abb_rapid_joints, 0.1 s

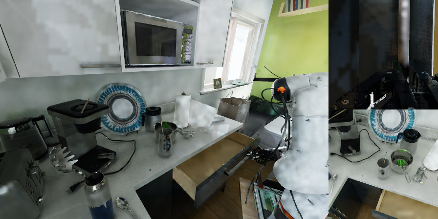R joints -67 24 -35 -143 84 104 -63, 104 -417 -75, 86 -11 -50, 46 -24 85, 16. Camera 321 528 565, 41 -84 -36, -90 -44 1
MoveAbsJ [-66.7,24.3,-35.4,-143.1,83.5,104.1,-63.4], vmax, fine, tool0;
g_MoveTo 16.4;

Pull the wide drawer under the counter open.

MoveAbsJ [-68.0,23.6,-37.4,-144.2,80.6,103.6,-64.0], vmax, fine, tool0;
g_MoveTo 0.0;
